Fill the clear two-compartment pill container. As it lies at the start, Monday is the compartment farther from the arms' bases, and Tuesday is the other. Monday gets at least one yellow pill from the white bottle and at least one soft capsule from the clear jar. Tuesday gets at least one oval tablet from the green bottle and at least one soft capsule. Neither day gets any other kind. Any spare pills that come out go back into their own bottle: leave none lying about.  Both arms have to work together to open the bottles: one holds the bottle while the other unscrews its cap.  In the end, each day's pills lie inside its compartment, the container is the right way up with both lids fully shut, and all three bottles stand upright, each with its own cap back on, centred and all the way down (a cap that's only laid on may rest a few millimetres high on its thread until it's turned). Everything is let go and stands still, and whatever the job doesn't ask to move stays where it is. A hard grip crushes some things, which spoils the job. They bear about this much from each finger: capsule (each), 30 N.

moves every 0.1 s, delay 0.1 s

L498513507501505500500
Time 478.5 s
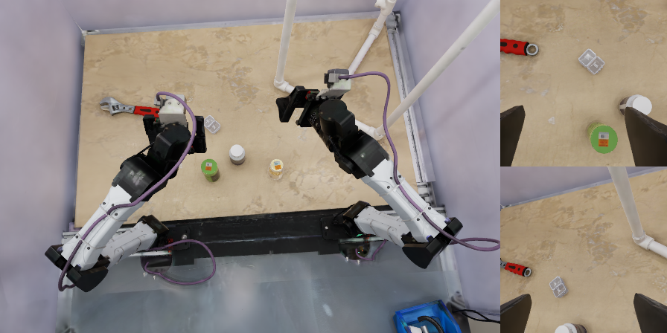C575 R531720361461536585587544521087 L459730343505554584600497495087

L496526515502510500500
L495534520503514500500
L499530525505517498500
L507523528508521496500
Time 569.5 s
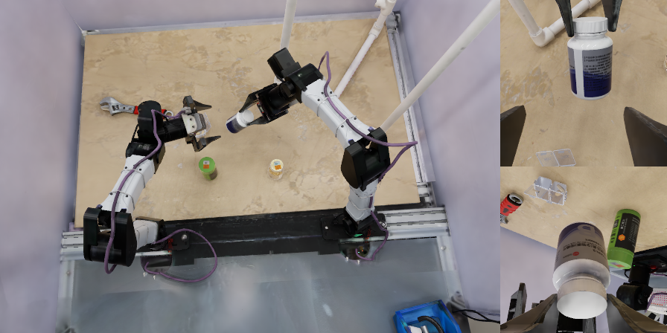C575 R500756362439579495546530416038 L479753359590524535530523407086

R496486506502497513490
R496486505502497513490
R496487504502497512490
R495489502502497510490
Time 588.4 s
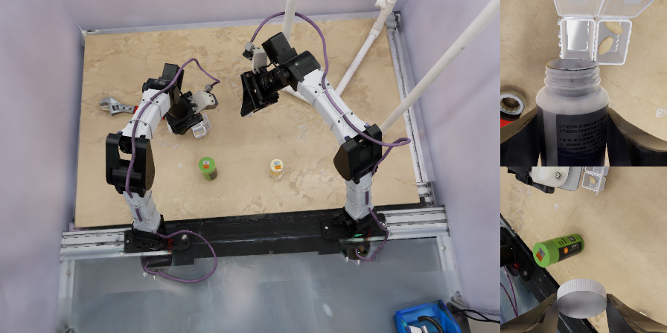C575 R499751365430571493560563549038 L448789370521598506540497408050

L500501498
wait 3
L500500497498500506490
L499500495495500513490
L499498495492500519490
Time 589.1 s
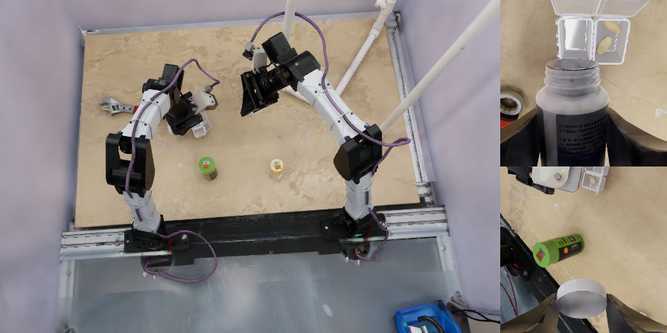C575 R499751365430571493560563549038 L448789369520598506540497408050

L500496497491499523490
L498499498489498525490
L493502494486496527490
L491502491486496528490
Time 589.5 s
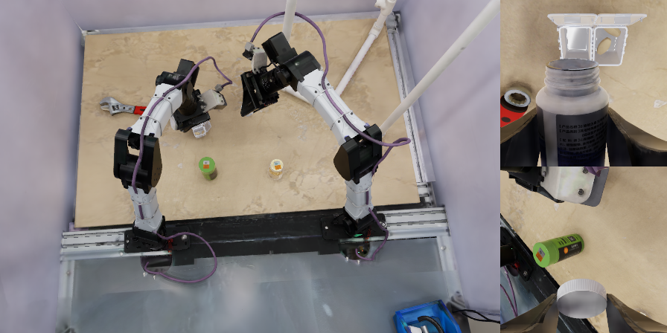C575 R499751365430571493560563549038 L451786371503600501537500407050

L491500491486496529490
L492499497491496517490
L494498504496497506490
L492499504499497500490
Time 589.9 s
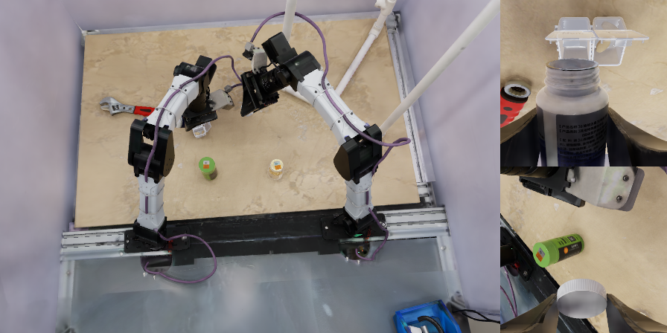C575 R499751365430571493560563549038 L453786371489599494538498407050

L491502503502497494490
L493504501504498489490
L495505500507499484490
L498503502510500481490
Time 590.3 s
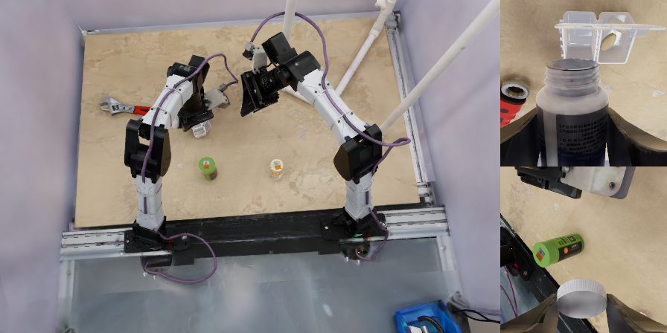C575 R499751365430571493560563549038 L449787370497600494541496409050

L501503507512501479490
L503505509512502478490
L504505507509502484490
L503504504506502490490
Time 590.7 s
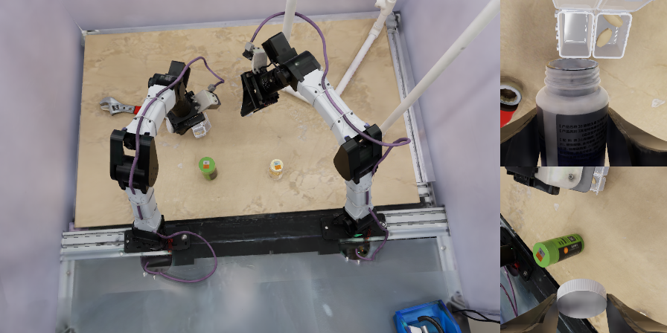C575 R499751365430571493560563549038 L447788369514599502542496409050

L504502503504502495490
L503501502503502497490
L501500502
L500500502
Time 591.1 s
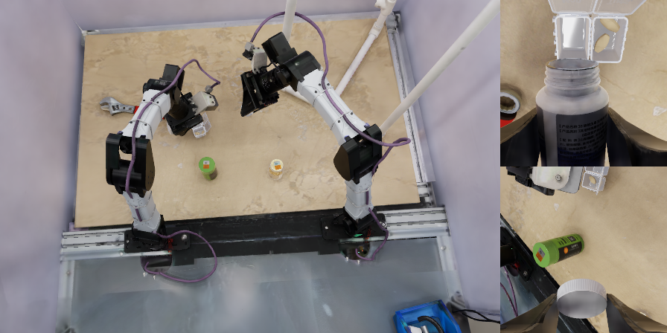C575 R499751365430571493560563549038 L448789369520598505540497408050

L500500502
hold
hold
hold
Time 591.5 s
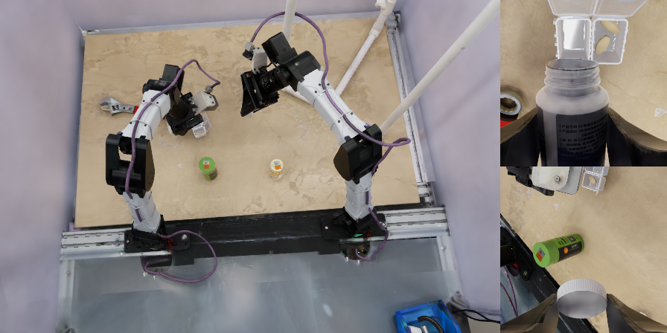C575 R499751365430571493560563549038 L448789369521598506540497408050

L499500498497500507490
L500500495494500514490
L500497495491500521490
L501497497489499526490
L498500495486498528490
L493502491485496530490
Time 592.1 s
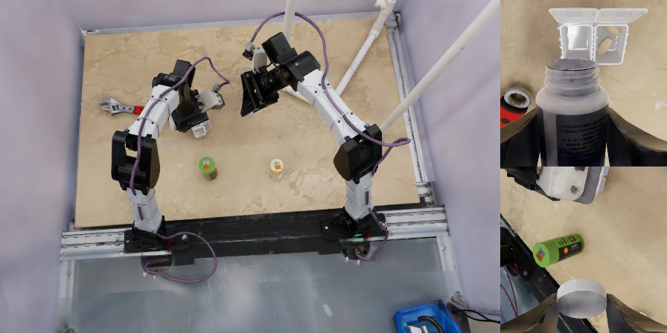C575 R499751365430571493560563549038 L451786371508600503537500407050

L491500489484496531490
L491498489485496532490
L493497496491496519490
L493497502496497506490
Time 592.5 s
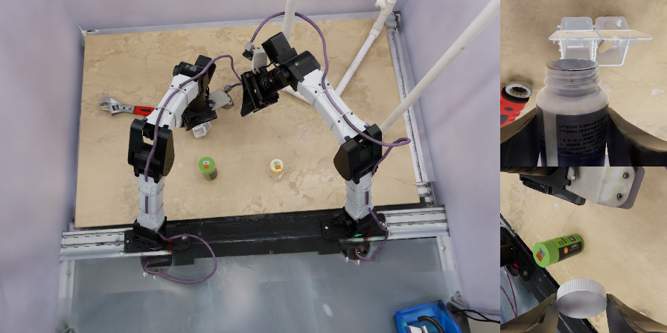C575 R499751365430571493560563549038 L453786372485599492538498407050

L492496501499497500490
L491499502503497493490
L493501501506499487490
L496502500509500481490
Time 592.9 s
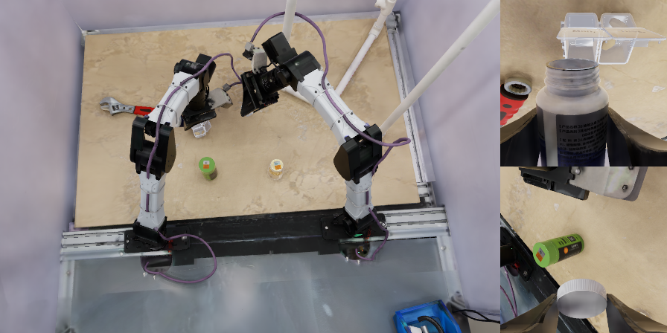C575 R499751365430571493560563549038 L451787372488599491541497409050

L498501503512501478490
L502503507513501477490
L505507508513502476490
L506507507510502482490
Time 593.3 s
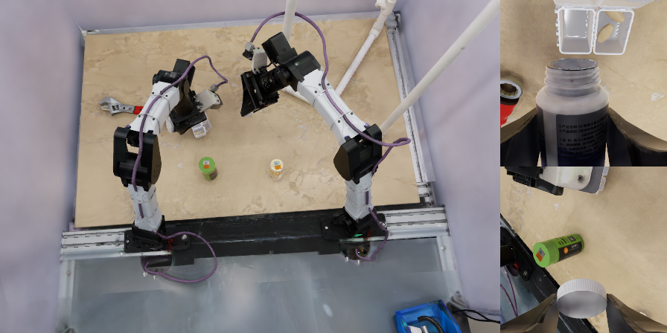C575 R499751365430571493560563549038 L447788369511599501542496409050

L505505505507503489490
L505501504505503494490
L505500503503502497490
L503500502
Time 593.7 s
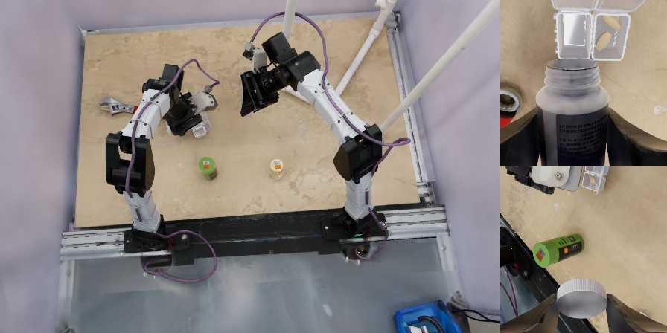C575 R499751365430571493560563549038 L448789369520598505540497409050

L502500502
hold
hold
hold
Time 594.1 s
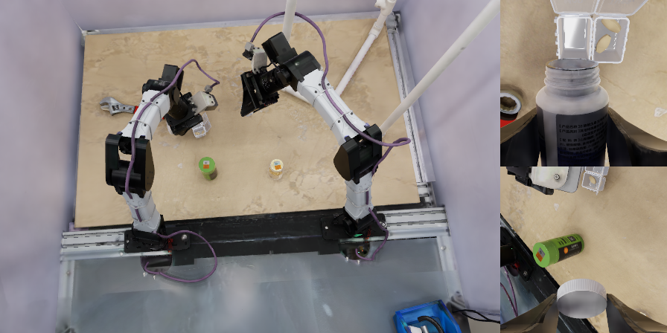C575 R499751365430571493560563549038 L448789369521598506540497409050

L500500498497501506490
L500500496495501513490
L500498496492500519490
L500498497490500523490
L498501496488498525490
L493502492486496527490
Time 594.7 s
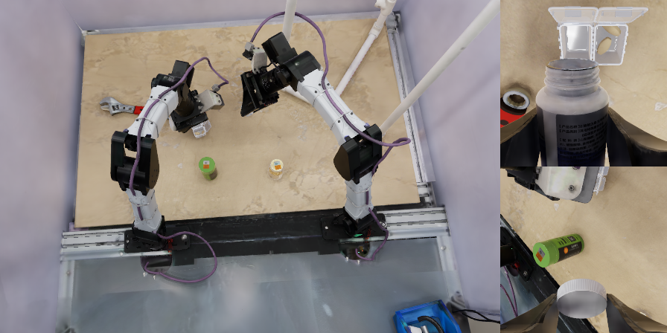C575 R499751365430571493560563549038 L450787371510599504537500407050

L491500491486496528490
L491498490486496529490
L492498489486497529490
L492497489486497530490
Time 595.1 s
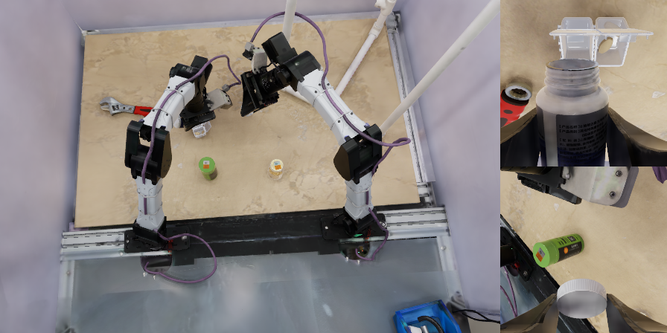C575 R499751365430571493560563549038 L452786372491599495538498408050

L492496496492497518490
L493495503497497506490
L491495502499497502490
L491497502502498495490
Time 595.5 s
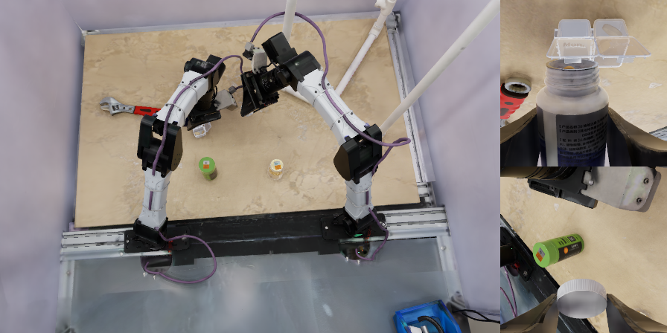C575 R499751365430571493560563549038 L453786372479597489539498408050

L491499499505499490490
L493501497507500484490
L495499500510500481490
L499500506512501479490
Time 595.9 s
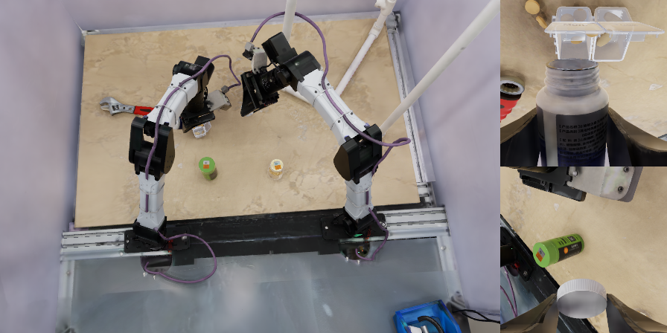C575 R499751365430571493560563549038 L449787370489599490541496409050

L502505508512501479490
L504508507511502479490
L505508508511502478490
L504505506509502484490
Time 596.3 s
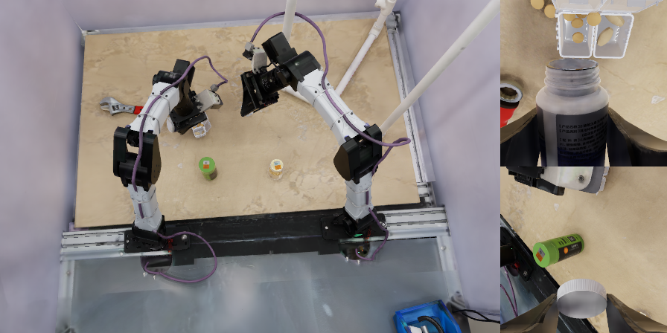C575 R499751365430571493560563549038 L448789369512599501542496409050

L503502504507502490490
L504500502505502495490
L504500501503502497490
hold
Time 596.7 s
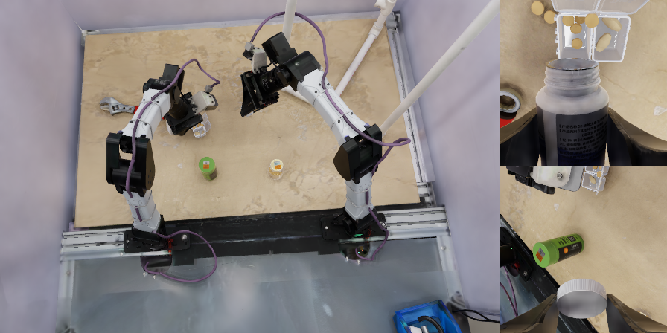C575 R499751365430571493560563549038 L448789369520598505541496409050

hold
hold
hold
hold
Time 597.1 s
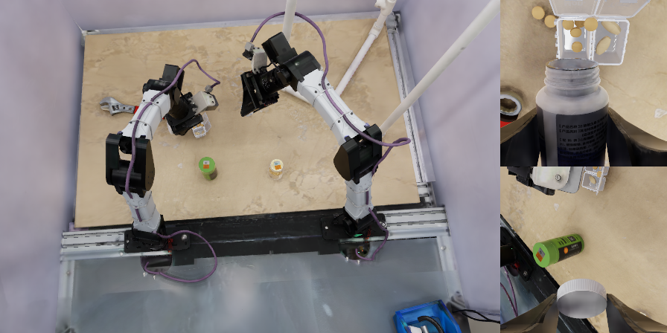C575 R499751365430571493560563549038 L448789369521598506540497408050

hold
L498496498503500493490
L496493498507500486490
L494481497509500479490
L497470502512500476490
L508465505514503474490
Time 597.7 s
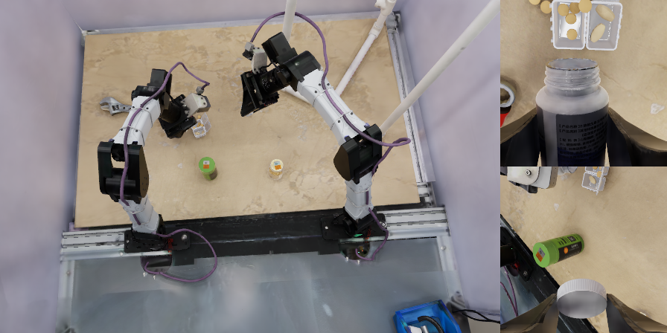C575 R499751365430571493560563549038 L445787367532594511542496409050

L518467502514505474490
L534475499514507474490
L545481499515508475490
L553485501516509476490
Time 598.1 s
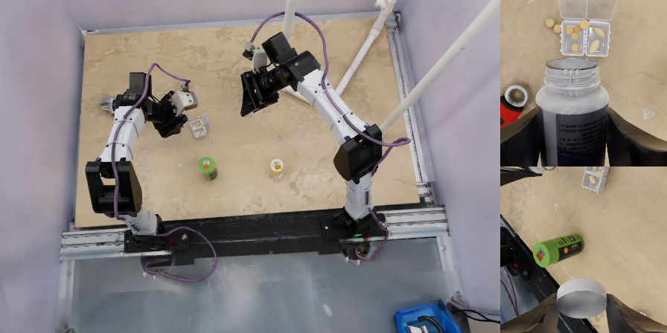C575 R499751365430571493560563549038 L449777366555580524539501408050

L556485504517508476490
L545486508513506481490
L544485509514505481490
L545483510515504480490
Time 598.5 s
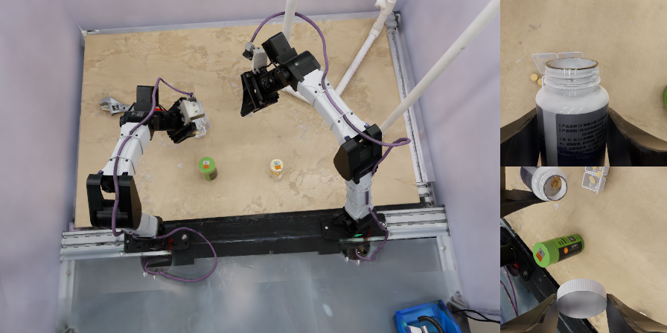C575 R499751365430571493560563549038 L460775365568567529534507406050

L538487506512504483490
L544483505513505482490
L545479509515505481490
L538483507512504484490
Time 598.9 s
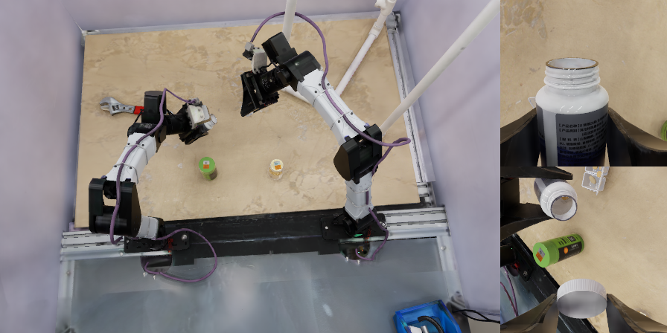C575 R499751365430571493560563549038 L470774365578553533531513406050

L541481506513505483490
L538478508514504482490
L537481506513504483490
L539477505510504486490
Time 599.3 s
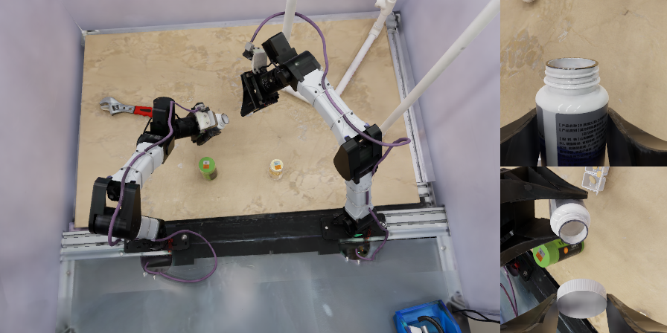C575 R499751365430571493560563549038 L481771364586538535529519406050

L538472508508502488490
L532475508505501492490
L525480509502499495490
L515487512500497497490
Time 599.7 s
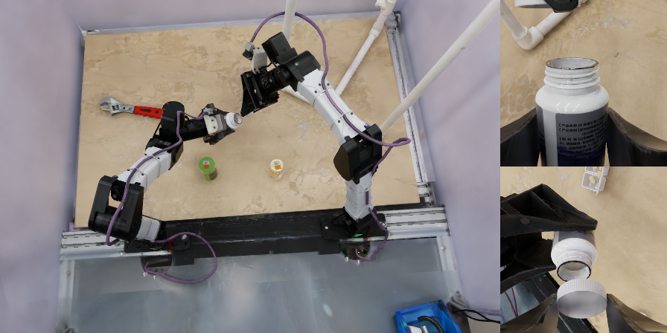C575 R499751365430571493560563549038 L491765363591527532526524407050

L509489515500496498490
L505492514500496498490
L504495513500496499490
L504496512501497499490
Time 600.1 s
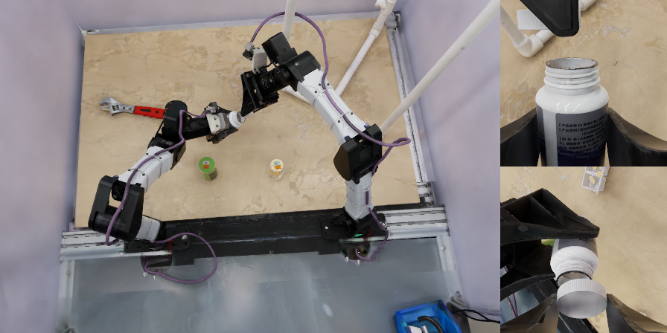C575 R499751365430571493560563549038 L493763363591526532527524407050

L504496512501497499490
L504496510501497499490
L503498507
L502499503
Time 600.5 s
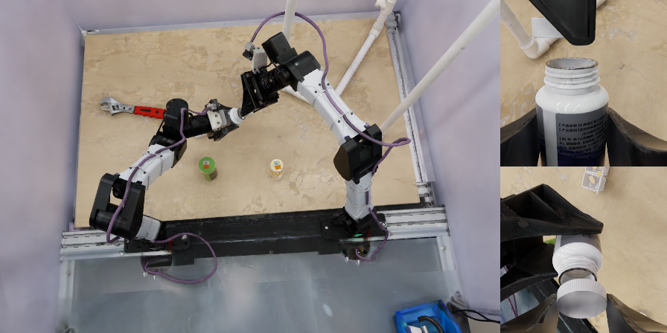C575 R499751365430571493560563549038 L493762365590525535529524407050

L501500502
hold
hold
hold
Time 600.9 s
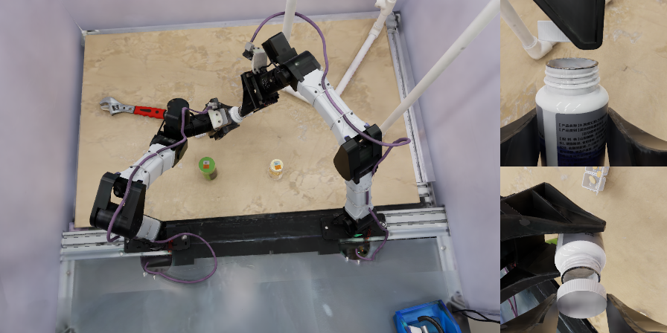C575 R499751365430571493560563549038 L494762366590525536530524408050

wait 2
L501498500
L501496501
L502495501
L502496500
L503499498
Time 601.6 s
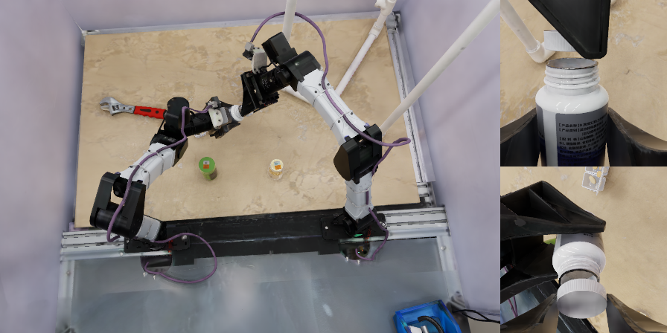C575 R499751365430571493560563549038 L494760367590523536530526408050

L502500498
L502500498
L502500499
L502500498
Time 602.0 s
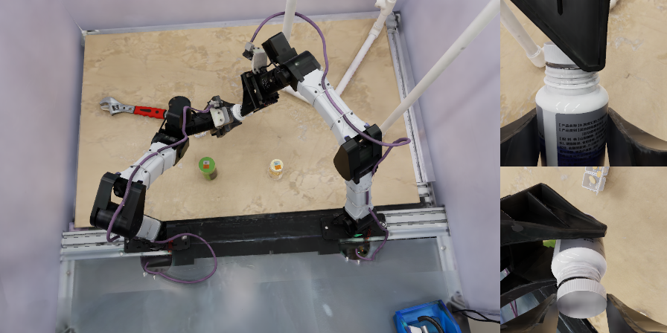C575 R499751365430571493560563549038 L496759367591523536529526408050

L502500498
L502498499
L502497499
L502497499
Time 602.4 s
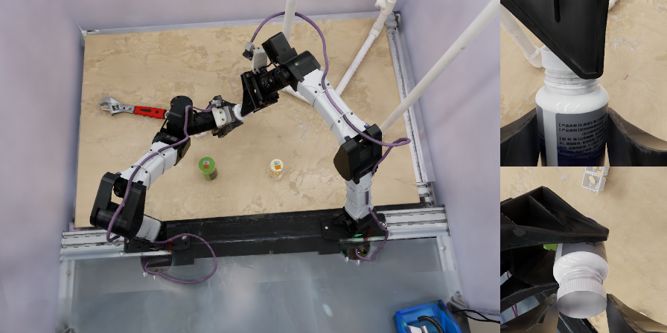C575 R499751365430571493560563549038 L497759367590524535529525408050

L500498499
hold
hold
hold
hold
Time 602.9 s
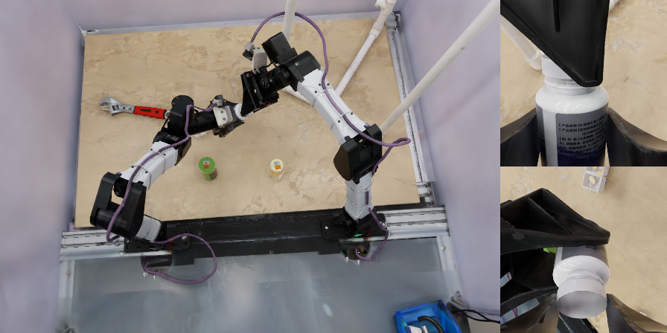C575 R499751365430571493560563549038 L497758367590524535529525408050

hold
hold
hold
L500499499
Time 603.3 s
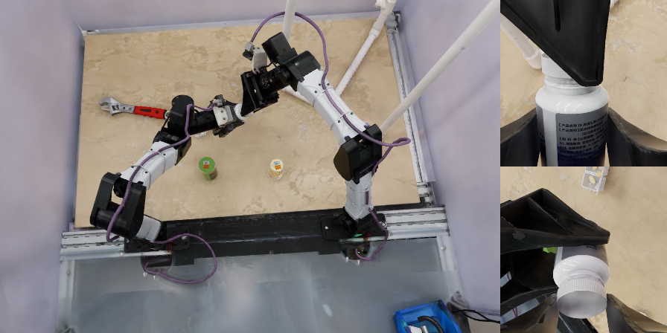C575 R499751365430571493560563549038 L497759367590524535530524408050

L502497499
L504496499
L505495500
L506493500
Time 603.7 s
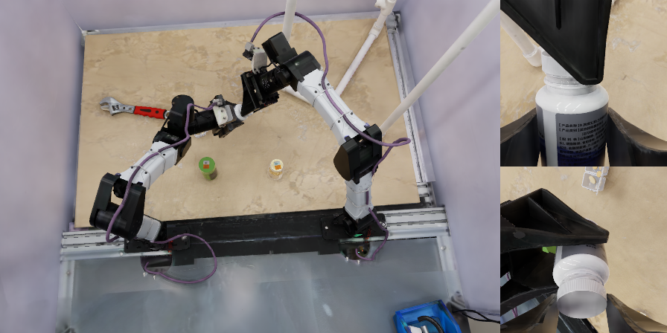C575 R499751365430571493560563549038 L497758367590525536530523408050

L506493500
L505494500
L503496500
L503496500
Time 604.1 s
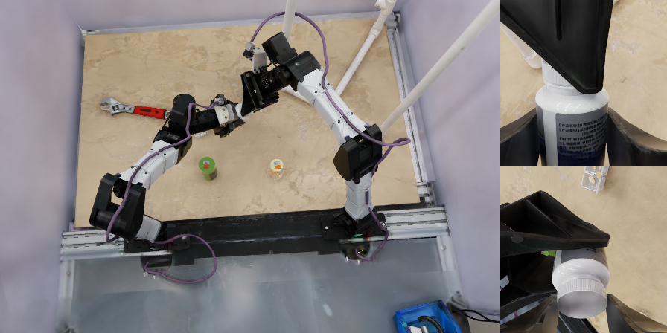C575 R499751365430572493560563549038 L498758367590526536530523407050

L503496500
R500500500484515499490 L503496500
R500500499468531499490 L503496500
R500501499454545498490 L502497500
R498503497446552498490 L502498500
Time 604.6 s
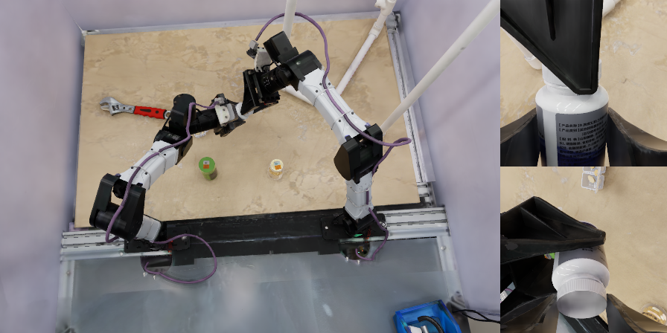C575 R500751365430571493569569523038 L498758367590526536530523408050

R498501497443556498490 L502497500
R498499498443557497490 L502494501503502498490
R498497498443558497490 L501494502504502498490
R499497500442559496490 L499496502504501498490
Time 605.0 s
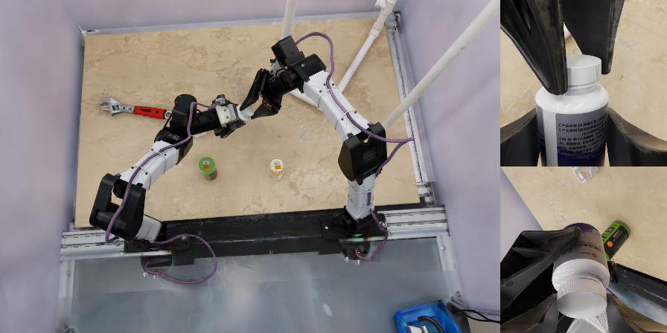C575 R500752365429570493566563458038 L498759366589527535530522407050

R499498500457544497490 L499497502503501498490
R498499501473528498490 L498498502503501499490
R498501500486515498490 L498499502
R498502499492508499490 L498501501
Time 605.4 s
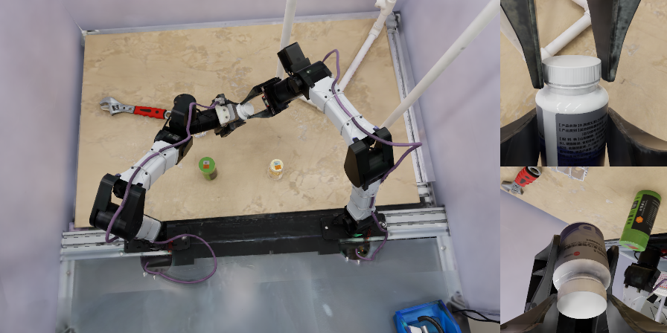C575 R500751365428569495542537417038 L498757367590525536530523407050

R499503499494506499490
R499503499494506499490
R499503499495506499490
R500503500495505498490
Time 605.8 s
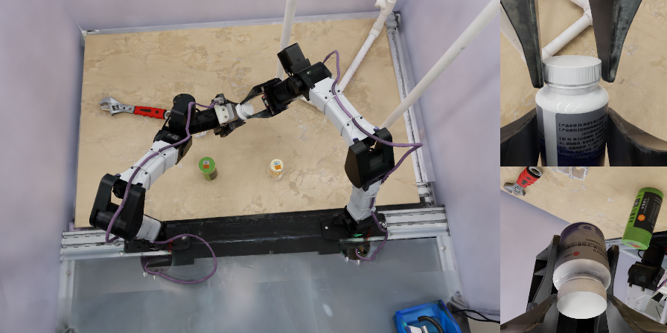C575 R500751365428569495540536416038 L498757366590525535529522407050

R500503500495504498490 L499501502
R500503501496503498490 L499502502
R500503501497503498490 L500502502
R501503501 L500502502
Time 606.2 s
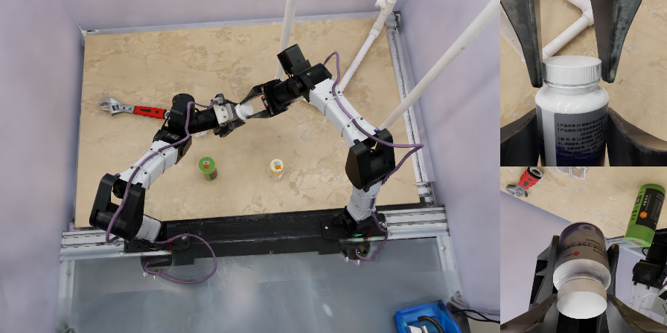C575 R500751364428569496538534414038 L498757366591525534529522407050

R501503500 L500502501
R501503500
R501503500
R501503500
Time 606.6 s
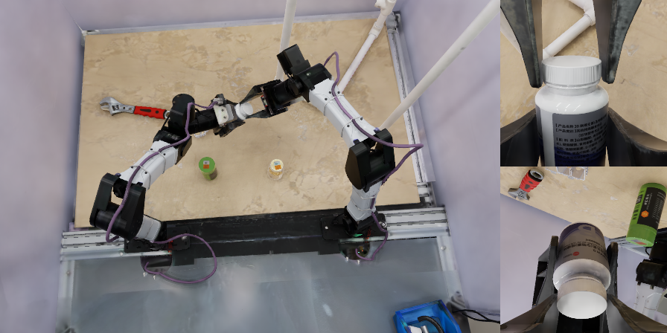C575 R500751365428570496536532413038 L498757367591525535529523407050

R502502500
R501502500 L498503500
R501502500 L495505500
R501502500 L494506500
R502501500 L492508500
L490509500
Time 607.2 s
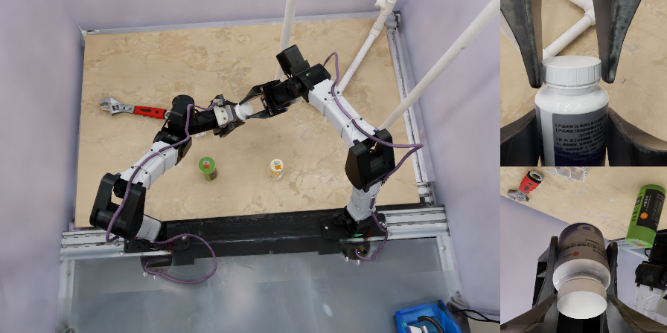C575 R499752364429570496537533413038 L498758366591524535529524408050

L490511499
L490511499
L491511499
L491510500
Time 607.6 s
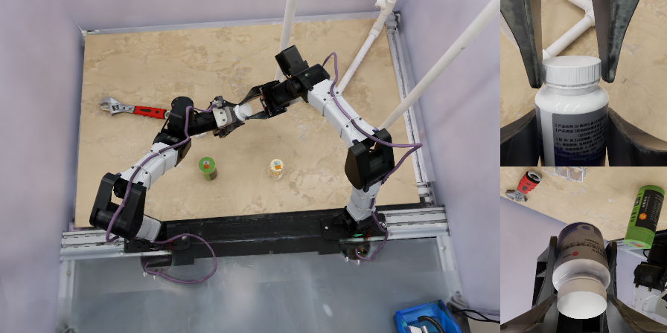C575 R499752364429570496538532413038 L497758366591523535529525408050

L491510500
L491510499497500501490
L491510499497500501490
L492510499497500501490
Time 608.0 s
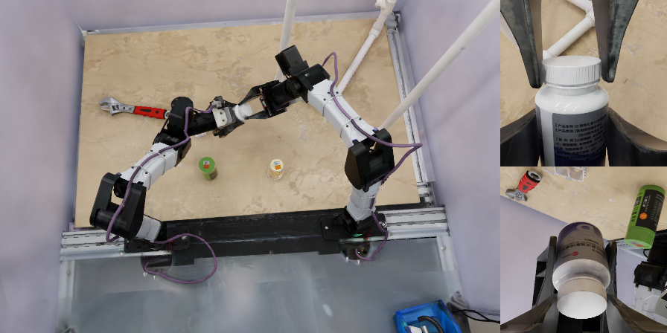C575 R499752364429570496538533413038 L497758366591522535529526408050

R502499501 L493510499496500502490
R503499501 L494510499496500502490
R503499500 L495510498495499502490
R503499500 L495510498495499502490
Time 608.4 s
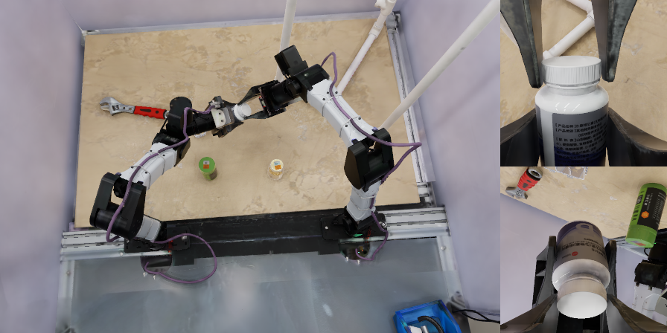C575 R498752364428569495537533413038 L497758367591522535529527408050

R504499500 L495510498495499502490
R504499500 L495510498495499502490
R503499500 L495510498495499502490
R504499500 L495510498495499502490
R504499500 L495510498495499502490
R504499500 L495510498495499502490
R504499500 L495510498495499502490
R504499500 L495510498495499502538
R504499500 L495510498495499502538
R504500500 L495510498495499502535
R497496499503498502490 L501508494493500500500
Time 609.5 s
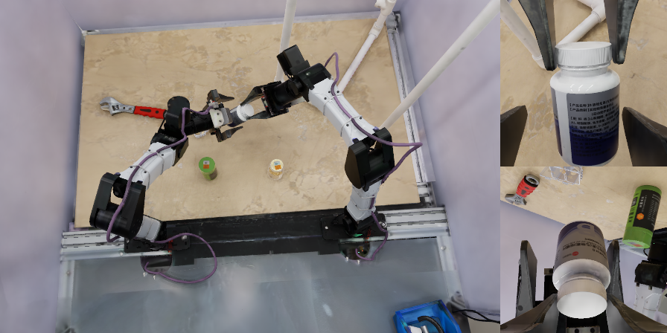C575 R501753365430571495536529411038 L494759368590522537529530409085

R493495497504496503490 L505506492493501499500
R493495498504496503490 L505504494494501499500
R493495498504497503490 L504501496495500499500
R493495498504497503490 L493498491496500498500
